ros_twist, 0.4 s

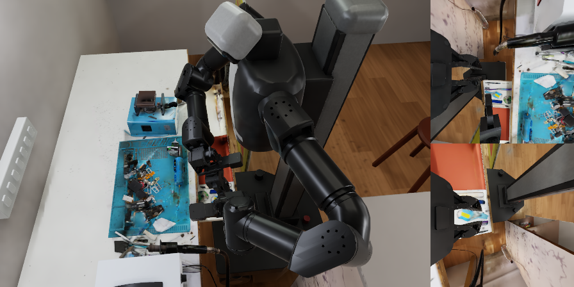R 112 129 -6, -38 16 -91, 13 98 12, 29. L 127 276 85, -1 -21 -98, 0 -98 21, 21. Camera 221 716 1107, -6 -61 -79, -100 9 0

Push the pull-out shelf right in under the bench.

right_twist: {linear: {x: 0.008, y: -0.002, z: 0.051}, angular: {x: -0.19, y: 0.08, z: 0.02}}
right_gripper: {position: 0.030}
left_twist: {linear: {x: 0.000, y: 0.000, z: 0.000}, angular: {x: 0.00, y: 0.00, z: 0.00}}
left_gripper: {position: 0.021}
